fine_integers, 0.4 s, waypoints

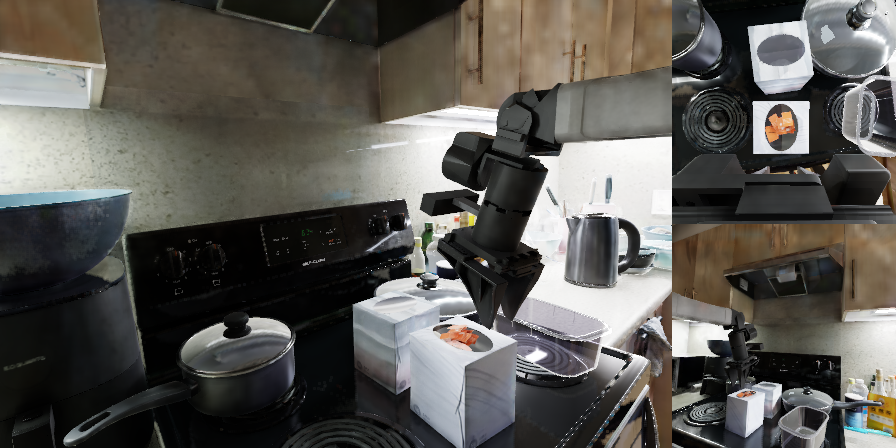R 356 -98 173, 33 -10 -94, -29 -96 0, 42. Camera 205 351 372, 70 -70 -15, -71 -70 -5
35606,-9758,17280,30113,-4386,5292,4249

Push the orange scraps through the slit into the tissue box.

35835,-9781,16825,30163,-4549,5091,4236
